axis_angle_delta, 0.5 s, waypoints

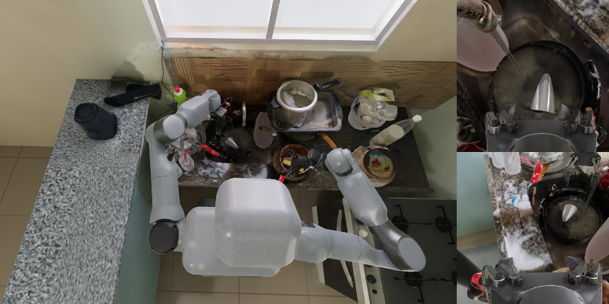R 334 -233 166, 16 59 -79, 97 -26 0, 88. L 573 30 37, -14 -33 -93, -80 59 -9, 79. Camera 13 9 1197, 35 1 -94, 3 -100 -1

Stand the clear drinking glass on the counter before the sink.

right position: 0.0 0.0 0.0; rotation: 0.75 -0.66 -0.07 0.1; gripper: 8.9
left position: -2.3 -1.9 -10.5; rotation: 0.37 0.33 -0.87 9.4; gripper: 8.0
